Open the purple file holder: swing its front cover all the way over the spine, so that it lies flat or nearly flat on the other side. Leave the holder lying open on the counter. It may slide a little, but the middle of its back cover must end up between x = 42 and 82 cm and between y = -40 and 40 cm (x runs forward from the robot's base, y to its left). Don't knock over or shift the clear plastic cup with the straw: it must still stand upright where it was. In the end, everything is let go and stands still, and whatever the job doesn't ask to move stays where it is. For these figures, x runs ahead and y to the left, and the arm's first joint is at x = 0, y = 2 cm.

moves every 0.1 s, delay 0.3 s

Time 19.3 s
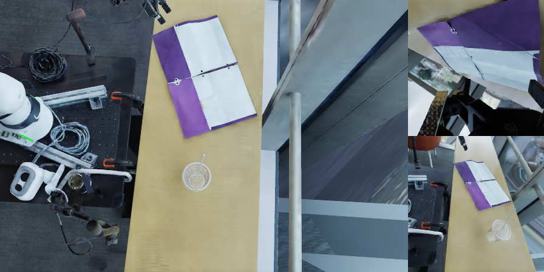C575 R464794440557566451515550585088e369675401

hold
hold
hold
hold
hold
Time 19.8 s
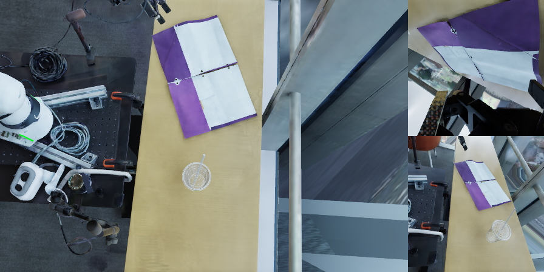C575 R464794440557566451515550585088e369675402

hold
hold
hold
hold
hold
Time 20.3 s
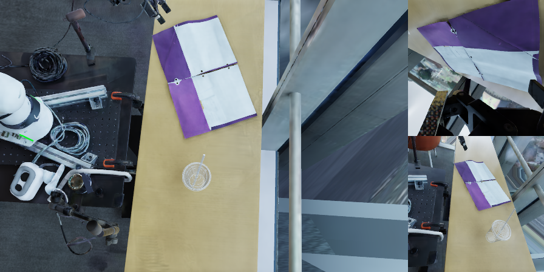C575 R464794440557566451515550585088e369675402

done
